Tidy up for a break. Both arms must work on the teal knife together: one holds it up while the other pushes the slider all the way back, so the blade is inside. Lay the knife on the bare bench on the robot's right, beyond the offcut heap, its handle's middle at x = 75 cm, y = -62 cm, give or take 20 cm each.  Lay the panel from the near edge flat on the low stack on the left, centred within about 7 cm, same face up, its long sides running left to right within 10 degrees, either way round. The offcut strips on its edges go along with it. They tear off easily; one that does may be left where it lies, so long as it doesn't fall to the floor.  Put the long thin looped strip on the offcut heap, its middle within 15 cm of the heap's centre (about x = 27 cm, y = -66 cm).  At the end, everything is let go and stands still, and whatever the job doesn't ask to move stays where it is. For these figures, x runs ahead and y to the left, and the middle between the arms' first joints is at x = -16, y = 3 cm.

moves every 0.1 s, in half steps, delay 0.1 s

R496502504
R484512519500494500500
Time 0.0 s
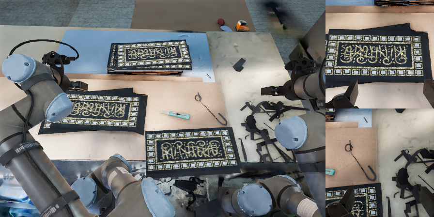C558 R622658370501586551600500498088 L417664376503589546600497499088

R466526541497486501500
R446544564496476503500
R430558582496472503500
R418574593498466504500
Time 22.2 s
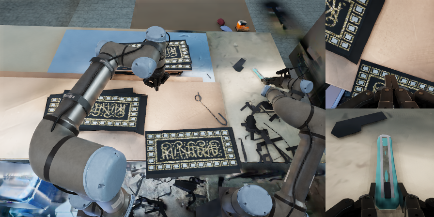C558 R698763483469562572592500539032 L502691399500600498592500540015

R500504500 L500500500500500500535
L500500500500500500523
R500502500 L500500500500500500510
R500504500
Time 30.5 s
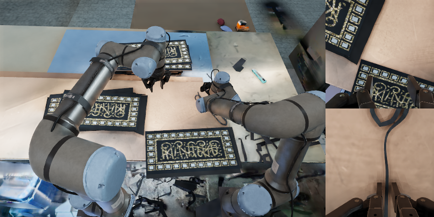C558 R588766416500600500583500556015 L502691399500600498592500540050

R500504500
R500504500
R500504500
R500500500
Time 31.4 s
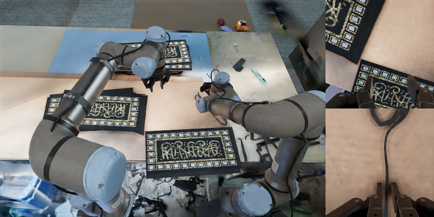C558 R588766416500600500583500556015 L502691399500600498592500540050

hold
hold
hold
hold
R500504500
R500504500
R500500500
hold
hold
R500498500
hold
R500500500
R500502500
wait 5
R500502500500500500486
R500502500500500500486
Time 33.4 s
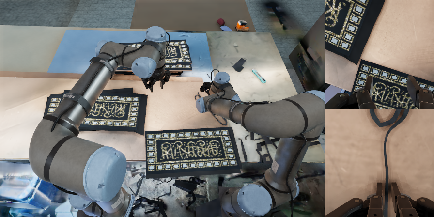C558 R588766416500600500583500556014 L502691399500600498592500540050

R500502500500500500486
hold
hold
hold
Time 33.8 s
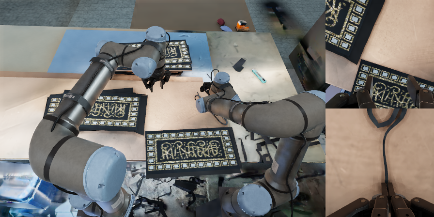C558 R588766416500600500583500556003 L502691399500600498592500540050

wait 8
R501472498
R501440498
R518406495502504501498
R533394492502508501498
R538422490502510501498
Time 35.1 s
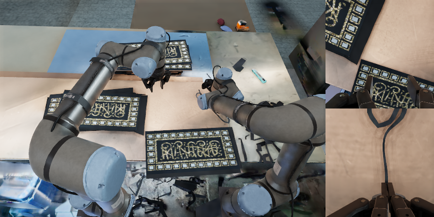C558 R591753415500600500584500554003 L502691399500600498592500540050

R530454493500508500498
R528482494500508500498
R529482492500508500498
R529482492502508501498
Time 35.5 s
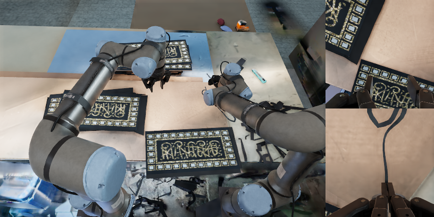C558 R596747413500600500587500550003 L502691399500600498592500540050

R527482491502506501498
R527482491500506500498
R519486494
R521488493500506500498
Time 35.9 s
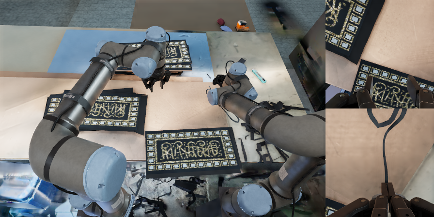C558 R601745412500600499588500547003 L502691399500600498592500540050

R523486494502508501498
R531486491502510501498
R529486490500508500498
R529488490500508500498
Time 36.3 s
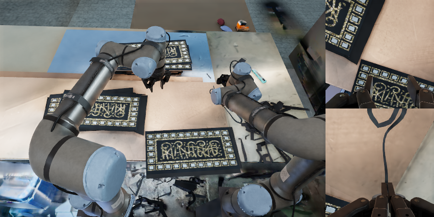C558 R606743410500600500591500542003 L502691399500600498592500540050

R529486490500508500498
R530486493502508501498
R521490493
R521490493500506500498
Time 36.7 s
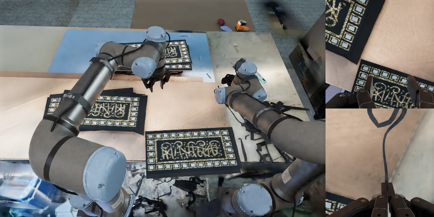C558 R611741409500600500592500538003 L502691399500600498592500540050

R524490492500506500498
R531486491500508500498
R530484493503508499498
R529486490500508500498
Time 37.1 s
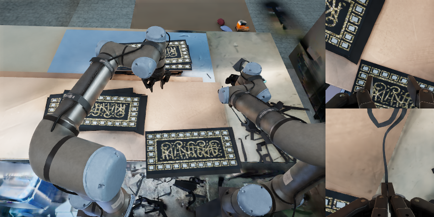C558 R615740407500600500594500535003 L502691399500600498592500540050

R529486490500508500498
R529488490500508500498
R521488495
R523490494500506500498
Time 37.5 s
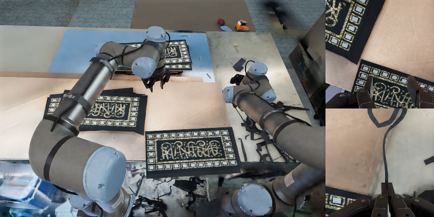C558 R620738405500600500595500530003 L502691399500600498592500540050

R524488492500506500498
R530486493500508500498
R529484492503508499498
R531486491500508500498
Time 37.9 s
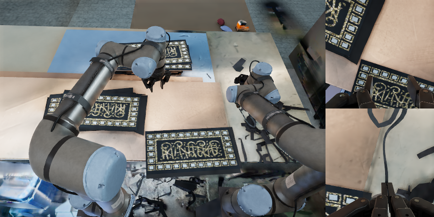C558 R625736404500600499597500526003 L502691399500600498592500540050

R529486490502508501498
R530486493500508500498
R521488495
R523488494500506500498
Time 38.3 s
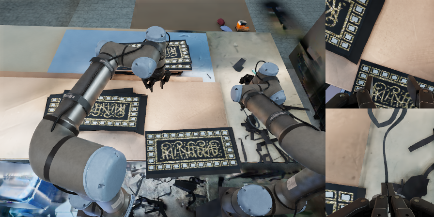C558 R630735402500600499598500522003 L502691399500600498592500540050

R523488494
R529486492502508501498
R525486495503506499498
R523488494501508498498
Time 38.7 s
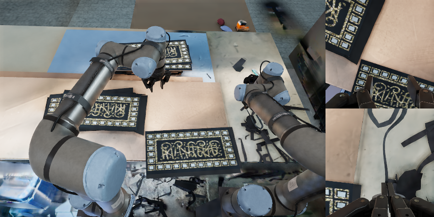C558 R635733401500600500598500518003 L502691399500600498592500540050

R521490493
R519490494500506500498
R517488497
R517490497502504501498
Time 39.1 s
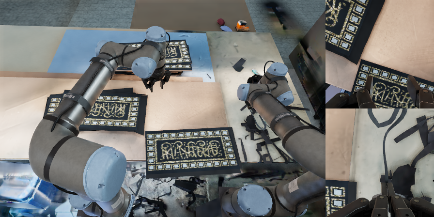C558 R639732399500600500599500514003 L502691399500600498592500540050

R514490498
R510492498
R507492499500502500498
R507492499
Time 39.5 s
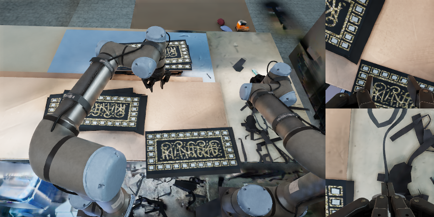C558 R640731399500600500599500514003 L502691399500600498592500540050

R510492498500504500498
R510494498
R509494500502504501498
R507492499
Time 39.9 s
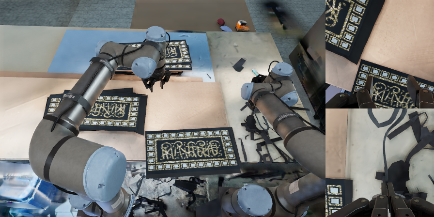C558 R642731398500600499599500512003 L502691399500600498592500540050

R506492501
R506494501
R506494501500502500498
R504494500
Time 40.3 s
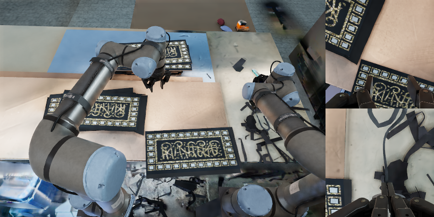C558 R643730398500600500599500511003 L502691399500600498592500540050

R504496500
R504496500
R507496499501502498498
R507496499
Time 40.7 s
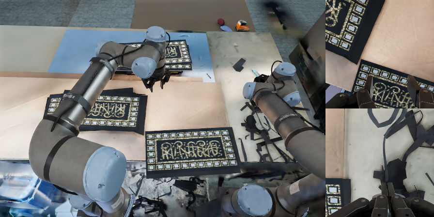C558 R644730398500600499599500510003 L502691399500600498592500540050

R507494499
R504496500
R504494500502502501498
R504494500
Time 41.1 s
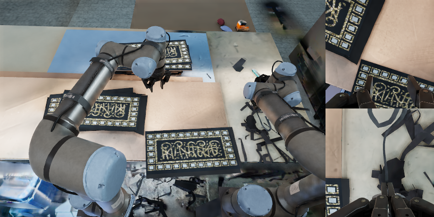C558 R645729397501600500600500509003 L502691399500600498592500540050

R503494499
hold
hold
hold
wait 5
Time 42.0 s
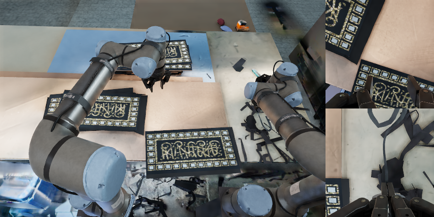C558 R645729397500600500600500509003 L502691399500600498592500540050

R525520499500506500498
R587568492500520500498
R661630473500538500498
R705668443498550499498
R694662420497548501498
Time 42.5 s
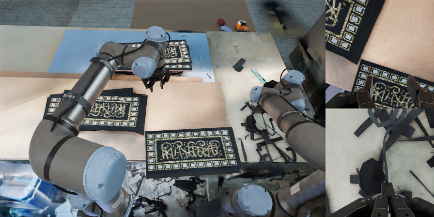C558 R668747393500600501599500489003 L502691399500600498592500540050

R636618429497534501498
R564558461500516500498
R514516489
hold
